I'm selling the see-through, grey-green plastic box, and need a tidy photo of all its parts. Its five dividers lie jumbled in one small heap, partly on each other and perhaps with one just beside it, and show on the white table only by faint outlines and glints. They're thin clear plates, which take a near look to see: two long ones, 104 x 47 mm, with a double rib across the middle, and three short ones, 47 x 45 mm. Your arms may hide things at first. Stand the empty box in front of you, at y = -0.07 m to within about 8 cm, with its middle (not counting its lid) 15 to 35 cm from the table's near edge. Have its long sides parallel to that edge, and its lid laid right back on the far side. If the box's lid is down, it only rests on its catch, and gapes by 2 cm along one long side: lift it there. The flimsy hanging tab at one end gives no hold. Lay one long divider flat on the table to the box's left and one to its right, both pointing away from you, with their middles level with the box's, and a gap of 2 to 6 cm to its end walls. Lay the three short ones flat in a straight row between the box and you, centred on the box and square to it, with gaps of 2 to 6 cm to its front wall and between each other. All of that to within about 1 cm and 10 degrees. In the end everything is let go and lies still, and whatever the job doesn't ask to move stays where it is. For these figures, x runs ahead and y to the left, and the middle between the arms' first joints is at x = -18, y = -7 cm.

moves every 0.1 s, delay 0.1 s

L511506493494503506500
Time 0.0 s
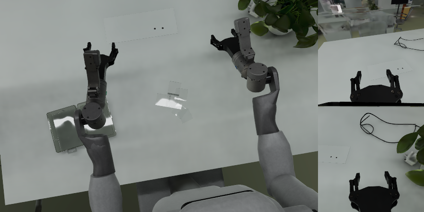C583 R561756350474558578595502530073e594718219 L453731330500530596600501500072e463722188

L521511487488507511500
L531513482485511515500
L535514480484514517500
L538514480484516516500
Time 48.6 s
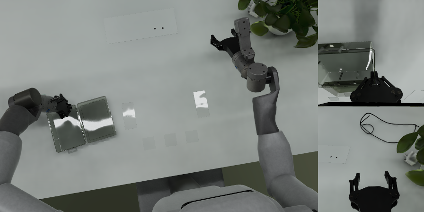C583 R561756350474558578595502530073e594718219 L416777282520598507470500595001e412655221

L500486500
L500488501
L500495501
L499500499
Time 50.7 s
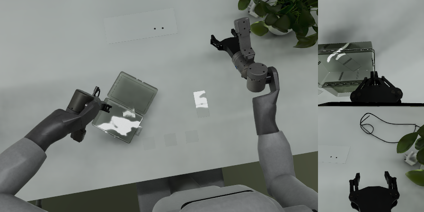C583 R561756350474558578595502530073e594718219 L454766284505599515407498538001e410659218

L545500501501479499499
L545500501502479499499
L544500501502479499499
L545500499502480499499
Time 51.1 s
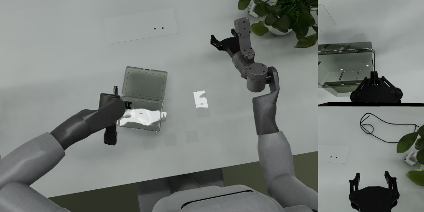C583 R561756350474558578595502530073e594718219 L470767284499598518400498505001e416666225

L542504500502483499499
L541509499502486498499
L531515499501492499499
L524519499
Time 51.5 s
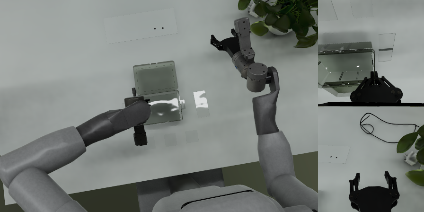C583 R561756350474558578595502530073e594718219 L485770285497598521401500485001e423672232

L512513499
L505505498
hold
hold
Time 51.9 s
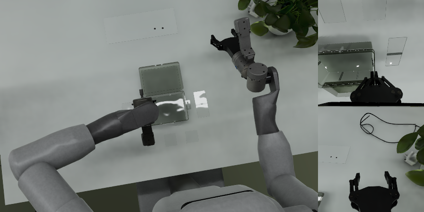C583 R561756350474558578595502530073e594718219 L488773285496598521401500484001e426675234

hold
L502504499
L502507499
L501509498
L501509498
L501506499
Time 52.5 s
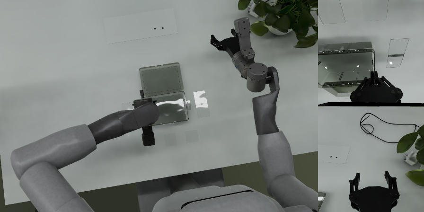C583 R561756350474558578595502530073e594718219 L488775285496598521401500485001e426676234

L501503499e502497503
Le501496503
hold
hold
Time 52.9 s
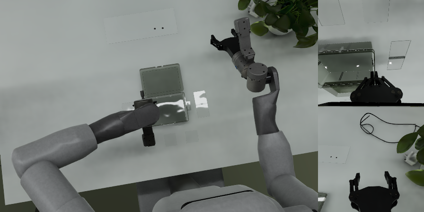C583 R561756350474558578595502530073e594718219 L488777284497598521401500485001e427676235

hold
L501499500500501500535
L501499500500501500535
L500499500500500500527
L500500499499500500508
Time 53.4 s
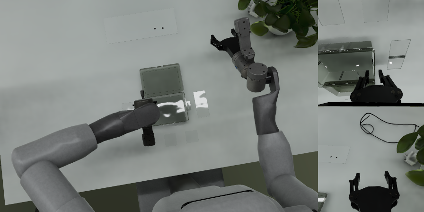C583 R561756350474558578595502530073e594718219 L488776284497598521401500485031e427675235

L500484500
L499468501
L497456502e487473499
L494454500e485469497
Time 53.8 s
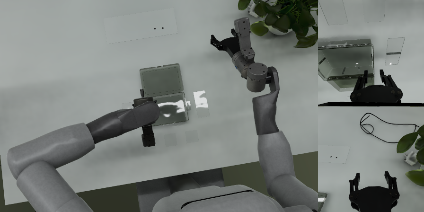C583 R561756350474558578595502530073e594718219 L488769283497598519401499485035e425672234

L480465495496490495500
L469477488491481489500
L459485487489477488500
L457488486488476489500
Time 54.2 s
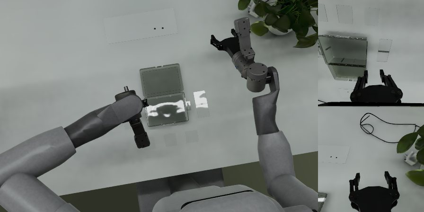C583 R561756350474558578595502530073e594718219 L478756278506600508407508464035e415662226

L455490486486476490500e481485468
L455490485485476491500e485485472
L453491486485476493500
L453492485484477494500
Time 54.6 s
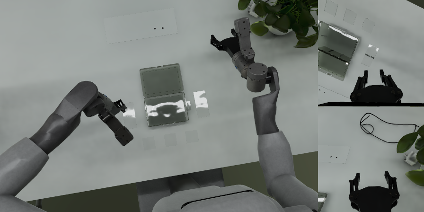C583 R561756350474558578595502530073e594718219 L462752271520597490426508433035e409658214

L461493488487481496500
L469494492490485498500
L484496496495492499500
L493499501e500495501
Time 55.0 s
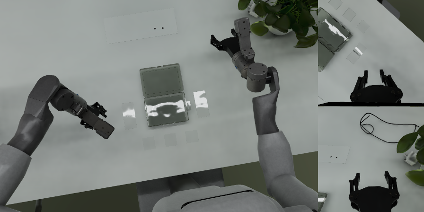C583 R561756350474558578595502530073e594718219 L450750266527594480442500419035e407656209

Le500495502
hold
hold
hold
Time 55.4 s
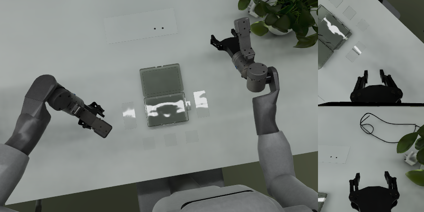C583 R561756350474558578595502530073e594718219 L449750267527594480442500419035e407655209

hold
hold
hold
hold
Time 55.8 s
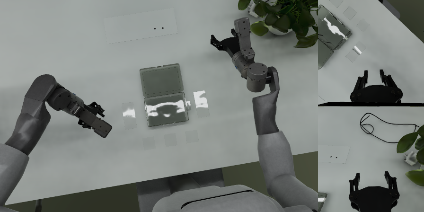C583 R561756350474558578595502530073e594718219 L449750267528594481442500418035e407655209

hold
hold
hold
hold
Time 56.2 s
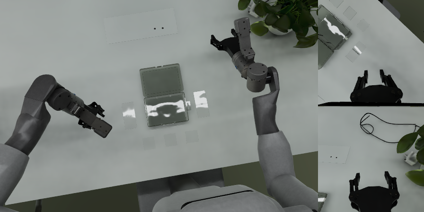C583 R561756350474558578595502530073e594718219 L449750267528594480442500418035e407655209

hold
hold
hold
hold
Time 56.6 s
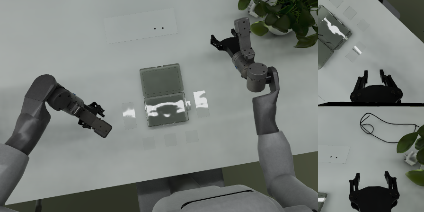C583 R561756350474558578595502530073e594718219 L449750267528594480442500418035e407655209

done
